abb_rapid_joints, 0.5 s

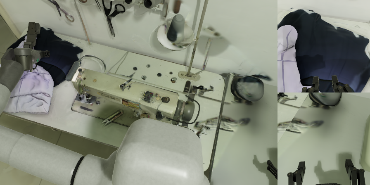R joints -53 23 58 -118 24 23 58, 262 -442 179, 78 28 -56, 35 -94 2, 72. L joints 39 94 -19 -80 -100 31 11, 466 635 163, 59 26 -76, 29 -95 -10, 24. Camera -35 22 1131, 40 12 -91, 28 -96 0
T_ROB_R: MoveAbsJ [-53.0,23.0,57.6,-117.6,23.6,22.9,57.8], vmax, fine, tool0;
T_ROB_R: g_MoveTo 72.2;
T_ROB_L: MoveAbsJ [39.4,93.6,-19.2,-80.0,-100.2,30.8,11.0], vmax, fine, tool0;
T_ROB_L: g_MoveTo 23.5;

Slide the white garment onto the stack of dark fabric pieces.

T_ROB_R: g_MoveTo 72.4;
T_ROB_L: MoveAbsJ [33.3,89.3,-21.6,-81.0,-95.0,38.6,10.6], vmax, fine, tool0;
T_ROB_L: g_MoveTo 29.3;
